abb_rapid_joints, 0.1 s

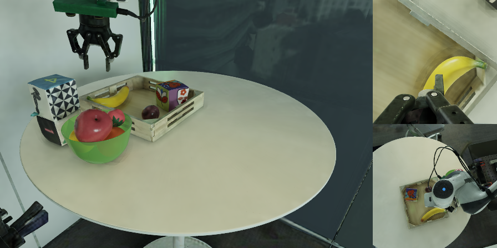R joints 0 16 16 -113 0 126 -20, 572 170 160, -5 7 -100, -60 80 8, 57. Camera 147 -429 368, 72 49 -49, 57 -82 3
MoveAbsJ [-0.5,15.8,16.4,-112.7,-0.5,125.6,-19.5], vmax, fine, tool0;
g_MoveTo 57.0;

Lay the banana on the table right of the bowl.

MoveAbsJ [1.8,27.1,13.9,-103.0,0.1,128.5,-4.1], vmax, fine, tool0;
g_MoveTo 56.6;
